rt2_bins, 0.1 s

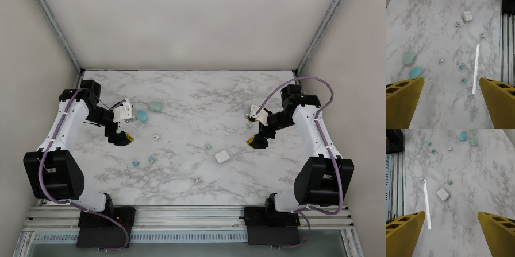R 273 -221 187, 12 62 -78, 98 -21 -1, 94. L 284 217 187, 9 -62 -78, -99 -15 1, 94. Camera -164 1 956, 50 -1 -86, -1 -100 1

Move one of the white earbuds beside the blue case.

0 129 130 127 128 128 127 11 128 128 129 128 128 128 0
